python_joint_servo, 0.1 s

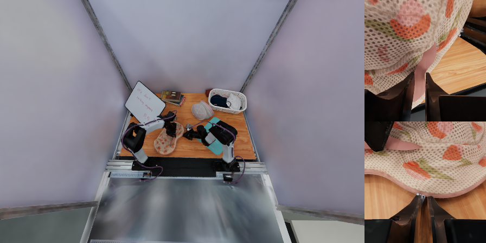R joints 40 114 29 64 -31 -10, 259 15 20, 28 91 -31, 95 -30 -2, 10. L joints -32 96 59 -37 12 -27, 235 94 55, 10 -31 -95, -13 -95 30, 11. Camera -172 14 967, 51 2 -86, 2 -100 -1
right.servo_j([0.695, 1.992, 0.508, 1.116, -0.547, -0.171])
right.gripper.move(0.010)
left.servo_j([-0.567, 1.678, 1.025, -0.649, 0.203, -0.475])
left.gripper.move(0.011)

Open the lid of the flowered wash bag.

right.servo_j([0.711, 2.027, 0.516, 1.179, -0.577, -0.166])
right.gripper.move(0.000)
left.servo_j([-0.566, 1.662, 0.960, -0.617, 0.120, -0.607])
left.gripper.move(0.000)
